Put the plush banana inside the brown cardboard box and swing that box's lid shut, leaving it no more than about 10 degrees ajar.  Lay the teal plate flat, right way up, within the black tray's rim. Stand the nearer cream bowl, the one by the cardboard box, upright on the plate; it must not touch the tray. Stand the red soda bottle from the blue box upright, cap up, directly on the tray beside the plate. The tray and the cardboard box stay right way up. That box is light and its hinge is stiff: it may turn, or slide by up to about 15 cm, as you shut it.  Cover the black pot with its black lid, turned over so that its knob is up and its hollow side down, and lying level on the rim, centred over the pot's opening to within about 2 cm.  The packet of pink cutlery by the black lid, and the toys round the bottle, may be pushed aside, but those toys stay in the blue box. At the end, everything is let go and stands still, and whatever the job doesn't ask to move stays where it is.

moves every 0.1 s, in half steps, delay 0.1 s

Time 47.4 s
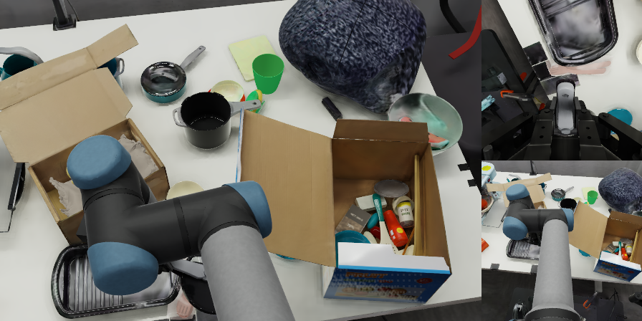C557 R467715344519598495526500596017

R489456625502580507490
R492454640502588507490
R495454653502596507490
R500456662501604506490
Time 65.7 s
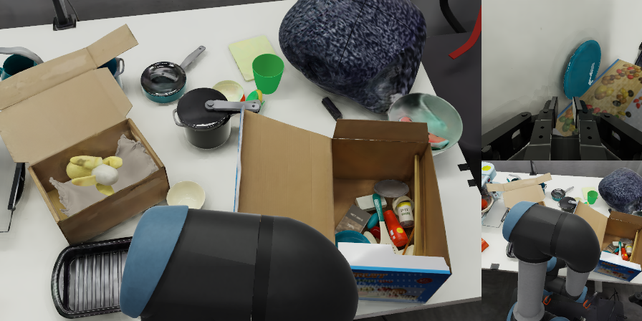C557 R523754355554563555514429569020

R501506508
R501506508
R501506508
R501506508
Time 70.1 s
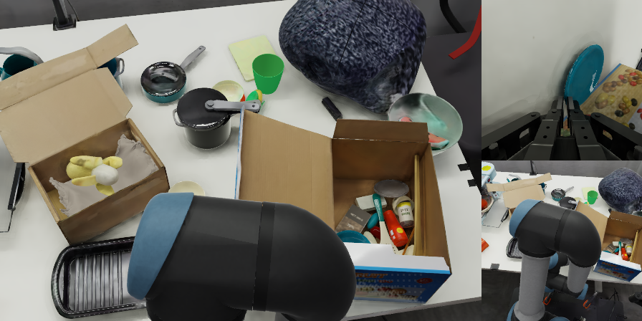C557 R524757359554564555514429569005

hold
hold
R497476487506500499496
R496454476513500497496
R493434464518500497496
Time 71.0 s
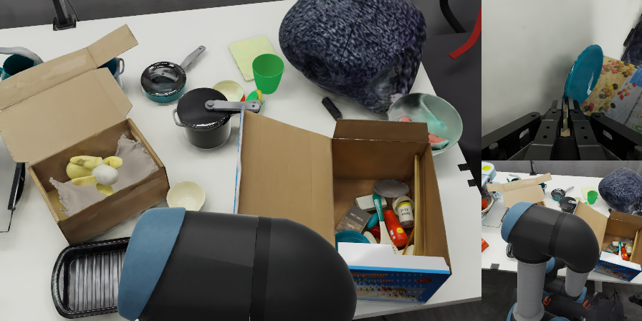C557 R523747355555557561512422562005

R499488489
R499494494
R499498494
hold
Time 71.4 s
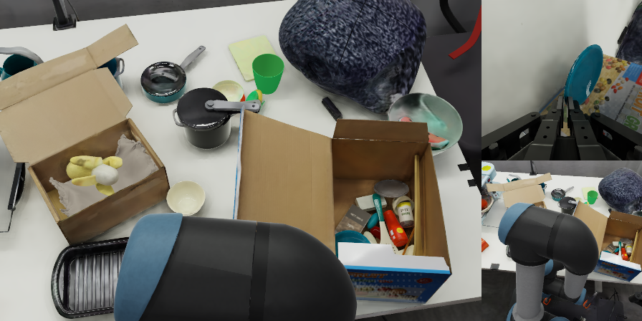C557 R523746354556556562512421560005

hold
hold
hold
hold
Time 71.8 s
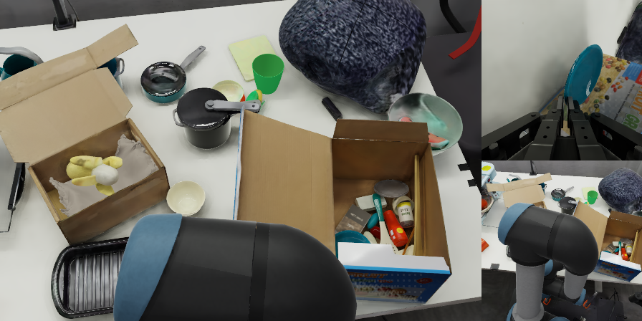C557 R523745353556556562512421560005

hold
R494502508499496502496
R474504520494482501496
R445504540487464500496
R408500560481440498496
R370494575477416497496
R337484581477396494496
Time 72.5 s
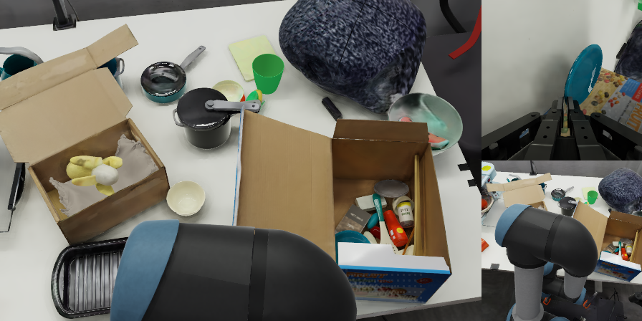C557 R516746358545560567501425566004

R309472577479382491496
R289456567486372489496
R285442550493370487496
R289430532502374488496
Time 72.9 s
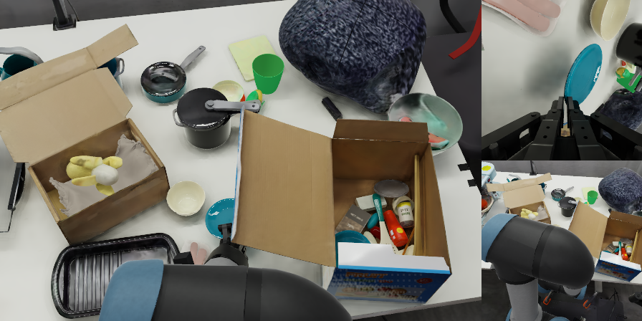C557 R493743367511565575465432564004

R307424516506386489496
R337428505509404492496
R379440497511428493496
R422458498508452496496
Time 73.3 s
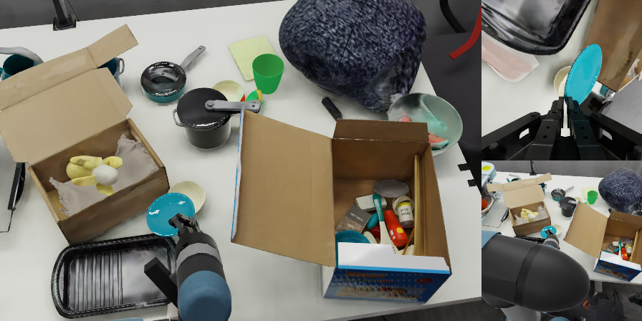C557 R471736369479564574438433541004

R454472499507472498496
R476484501503486500496
R489490501503494500496
R495492503
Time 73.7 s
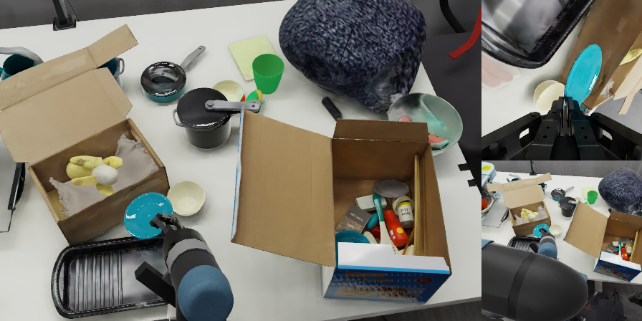C557 R465733368472563572433433532004

R497494503
R499494504
R500496503
hold
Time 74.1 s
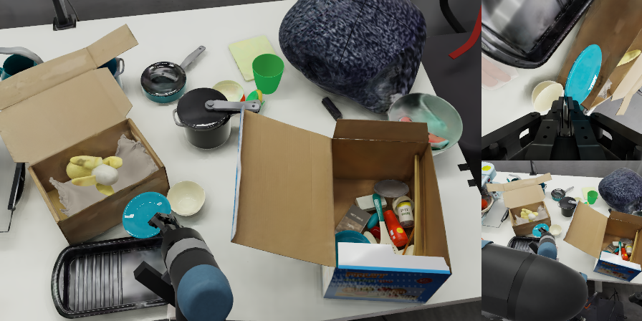C557 R465732368471562573433433531004

hold
R489510494497492500496
R461536479490472500496
R423568456482446501496
R387592430476420504496
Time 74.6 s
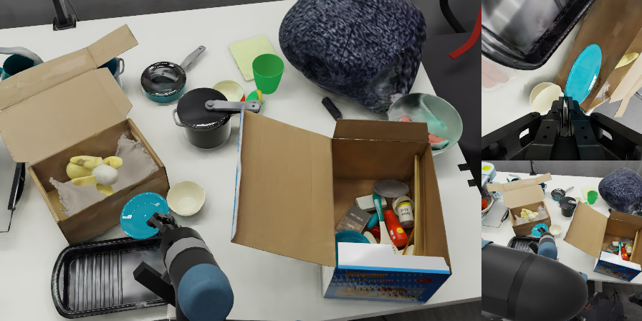C557 R462734367467564570431433528004

R368600409474406510496
R370588403479406516496
R394566415483424517496
R428542439490448515496
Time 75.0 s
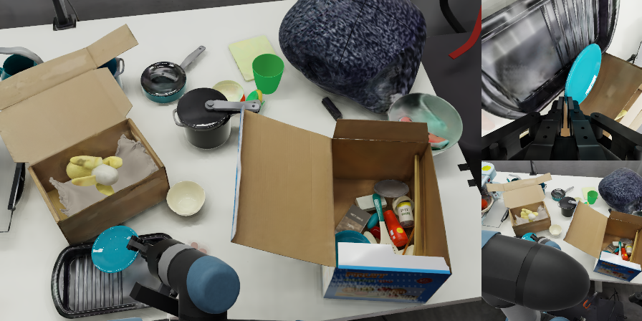C557 R447745357442568546426433507004

R459524462494470511496
R479514478495484506496
R490510490497494503496
R497508495
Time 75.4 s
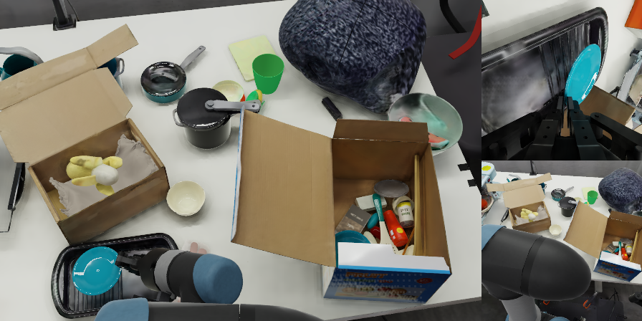C557 R442747353434566536429430499004

R500506497
R501506498
R501504498
hold
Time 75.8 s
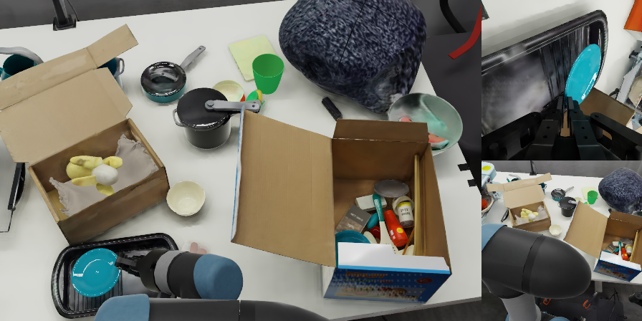C557 R441748352434566536429429499004

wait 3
R500514500
R498538499
R497552497
R498546496
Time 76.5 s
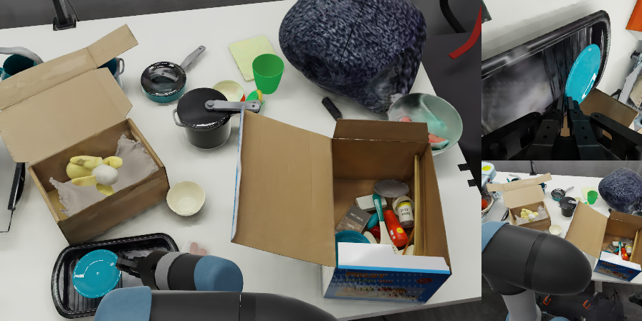C557 R441750352434566536429429499004

R498532496
R500518497
R498508499
R498504499
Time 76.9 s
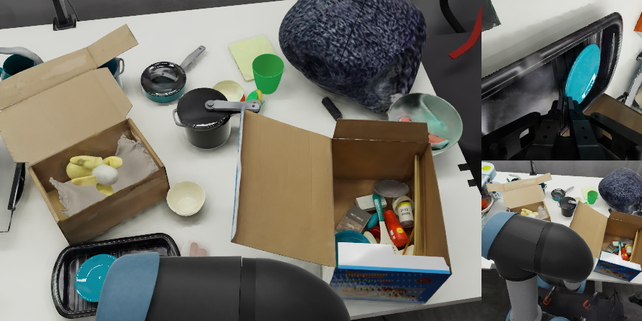C557 R441754352434566536429429499004

hold
hold
R498500499500498500514
R500500500500498500512
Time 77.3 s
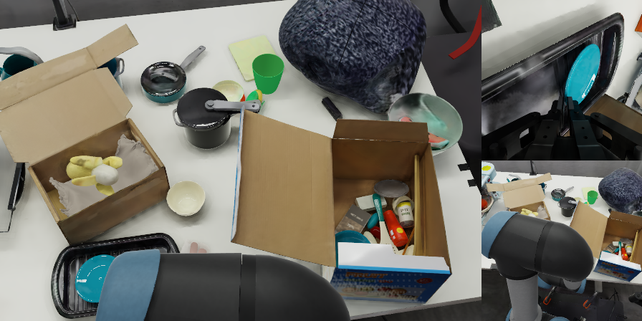C557 R441755352434566536429429499004

R500500500500500500512
R499500502500500500512
R499498502500500500508
hold
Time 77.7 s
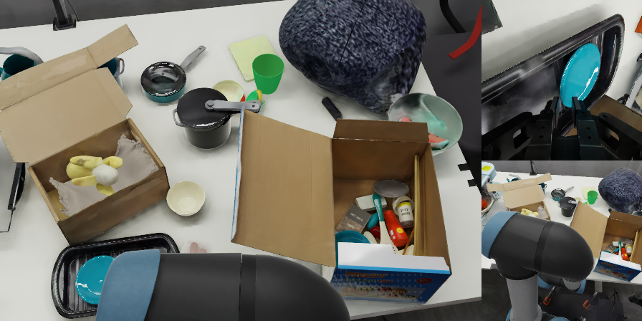C557 R441755352434566536429429499016

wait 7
R510488500
R519476502
R517444501500500500510
R516414500500500500510
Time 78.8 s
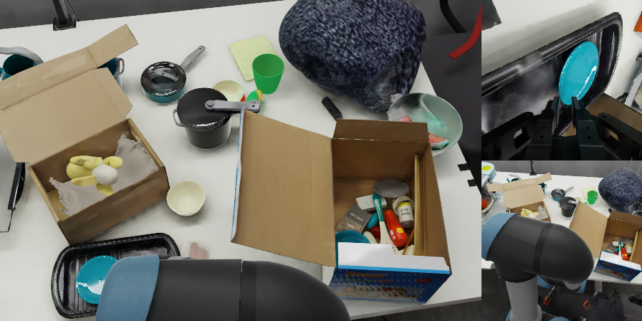C557 R442753352434566536429429499016

R510390498500500500510
R505374497500500500510
R504400498500500500505
R501430498
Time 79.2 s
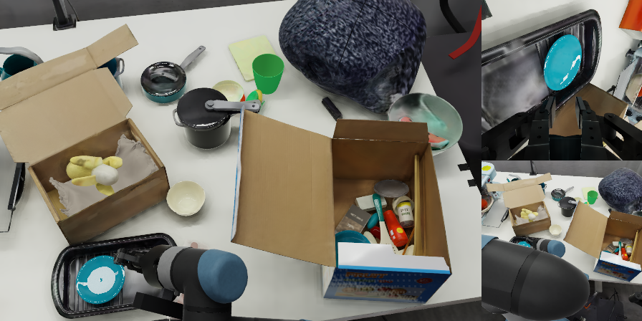C557 R443740352434566536429430499026

R501460498
R500480500
R500490500
R502496501
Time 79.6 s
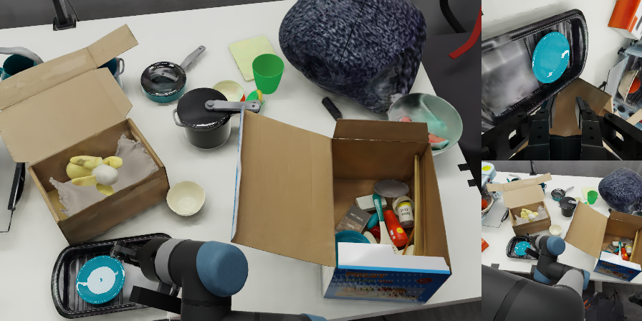C557 R443735352434566536429430499026

hold
hold
hold
hold
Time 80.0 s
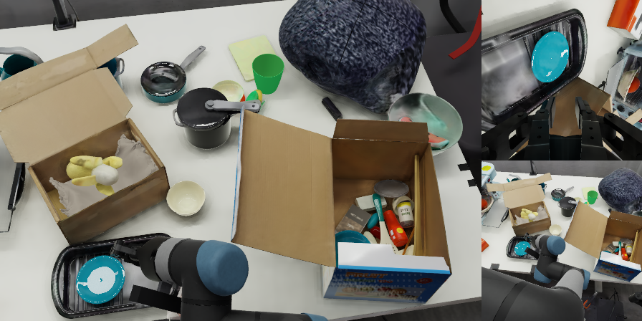C557 R444734352434566536429430499026

R502502501499502502500
R506508505496506499500
R511514512491516498500
R521522519485526496500
R529528528481536495500
R538534536477548494500
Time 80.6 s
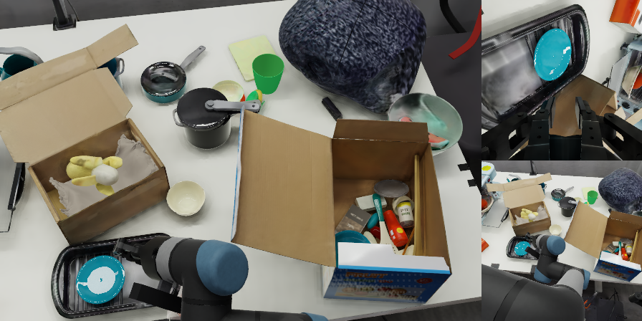C557 R445736354437568538429430507026

R544536544474558494500
R552538550473568496500
R558536555474574497500
R564534557476580498500
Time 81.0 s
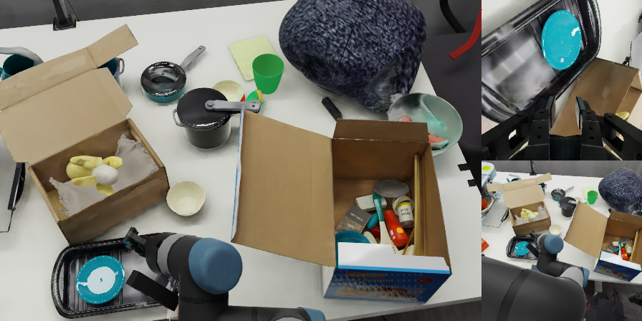C557 R451740359449574544432434532026

R566530558479584501500
R569526558483588505500
R567522557487588507500
R565516553492586509500
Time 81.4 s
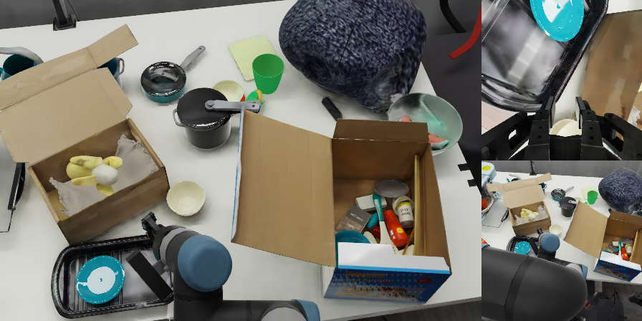C557 R459744366466578552449438559026

R562512547495580509500
R556508542500572510500
R548504536501562511500
R539502529502552510500
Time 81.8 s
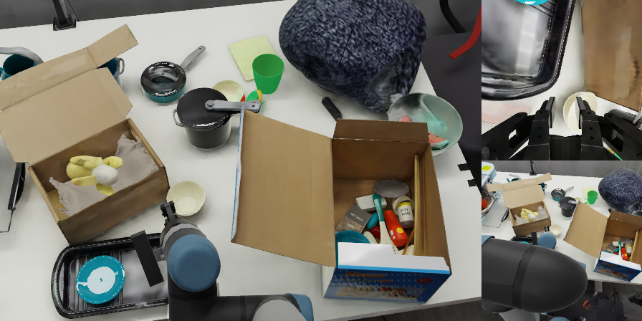C557 R467745372481578560473437573026

R528502520502538507500
R518502512502524504500
R509502508500514503500
R503502503500506500500
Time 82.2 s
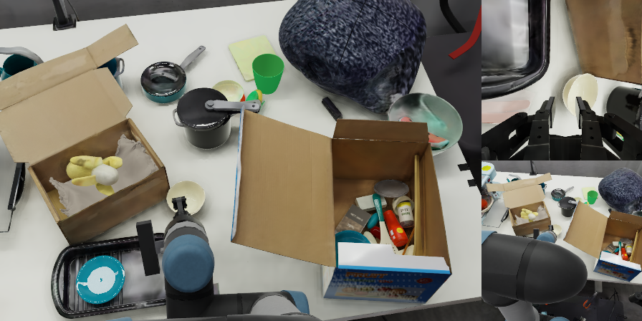C557 R470745375488577563486436576026

hold
hold
hold
hold
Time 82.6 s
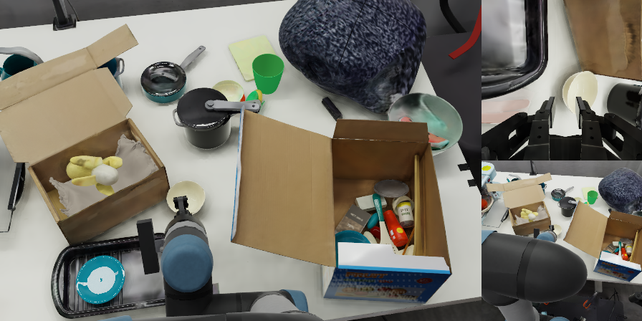C557 R470745375489577563487436576026

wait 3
R502516520
R505554558
R507574575
R507566568
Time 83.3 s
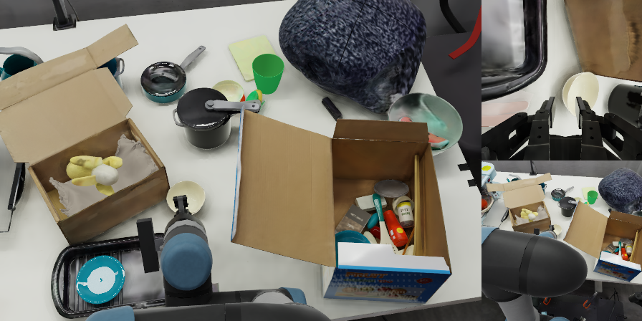C557 R470749378489577563487436576026

R505550548
R504530527
R504514514
R502506507
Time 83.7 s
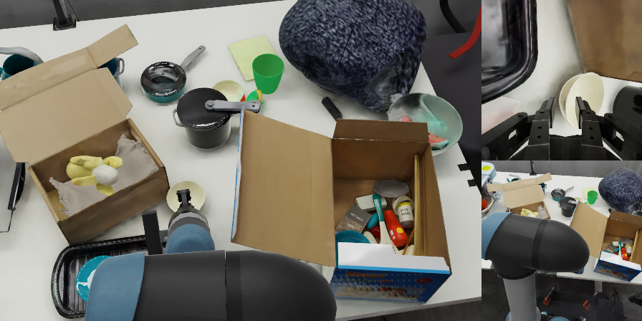C557 R471755384489577563487436576026

R502502504
hold
hold
hold
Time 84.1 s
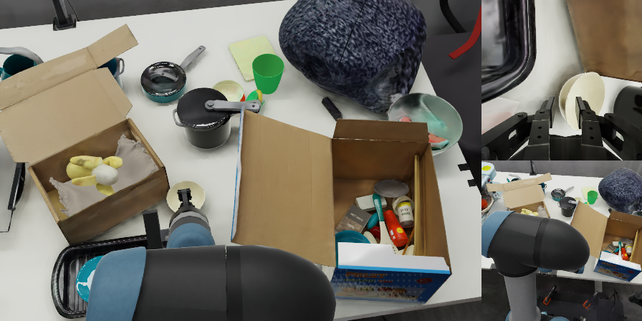C557 R471755384489577563487436576026

hold
R501500498500500500474
R501500498500500500474
R501500498500500500474
hold
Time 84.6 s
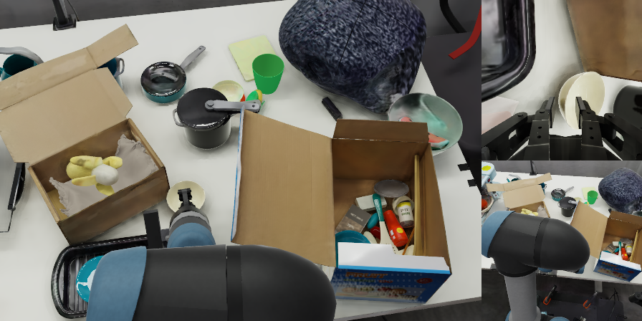C557 R471755384489577563487436576019

R500500497500500500481
R500500497500500500494
R498500499500500500493
R498500499500500500493
